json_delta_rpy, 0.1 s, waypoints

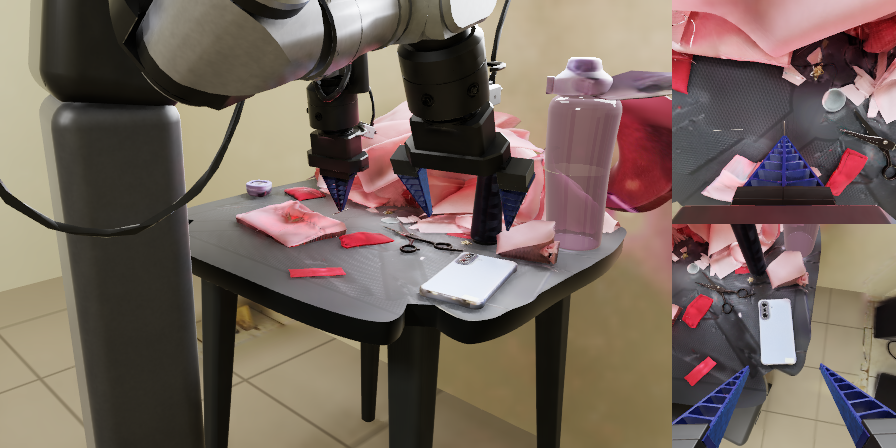R 311 -254 120, 44 21 -87, 42 -91 0, 102. L 367 145 30, 18 9 -98, 41 -91 -1, 1. Camera -194 -793 330, 48 82 -29, 86 -51 0

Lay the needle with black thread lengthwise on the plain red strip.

{"right": {"position": {"x": 1.0, "y": 0.5, "z": -1.1}, "grip": 1.00}, "left": {"position": {"x": 4.1, "y": -6.6, "z": 15.1}, "rotation": {"roll": -0.6, "pitch": -0.4, "yaw": -0.1}, "grip": 0.00}}
